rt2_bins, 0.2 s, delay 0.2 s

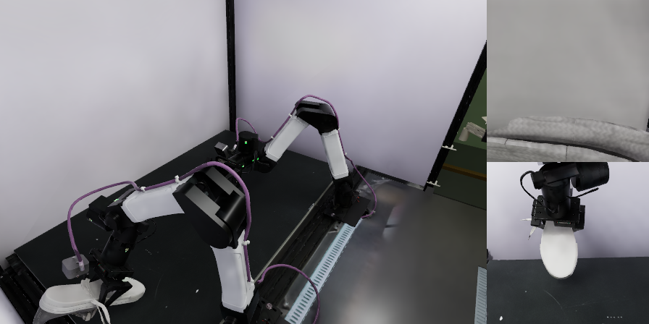R 318 72 207, 3 100 5, 100 -3 -1, 87. L 305 488 124, 2 69 -73, 99 -9 -6, 75. Camera -208 594 740, 51 -67 -54, -80 -60 -1

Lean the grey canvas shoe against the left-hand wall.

0 128 128 128 128 128 128 0 128 128 128 127 127 127 150
